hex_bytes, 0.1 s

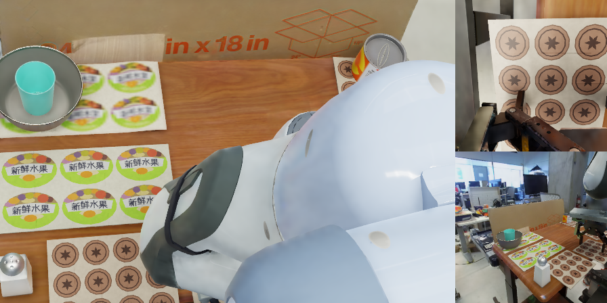R 189 859 270, 1 100 -2, -22 2 98, 85. Camera 861, 17 88 44, 98 -19 0

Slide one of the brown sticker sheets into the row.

807800800800800800078
